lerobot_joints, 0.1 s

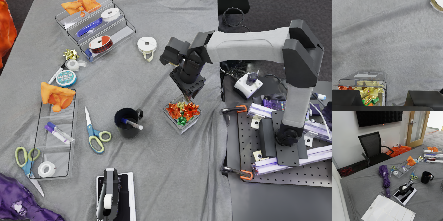R joints -20 109 81 -53 1 26, 333 -107 112, 14 -8 -99, -73 -68 -5, 21. Camera 393 339 886, 3 -45 -89, -100 -7 1
{"j1.pos": -20.5, "j2.pos": 109.0, "j3.pos": 81.0, "j4.pos": -53.1, "j5.pos": 1.1, "j6.pos": 26.4, "grip.pos": 28}

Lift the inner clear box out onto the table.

{"j1.pos": -20.6, "j2.pos": 109.3, "j3.pos": 78.5, "j4.pos": -48.2, "j5.pos": 1.0, "j6.pos": 25.3, "grip.pos": 29}
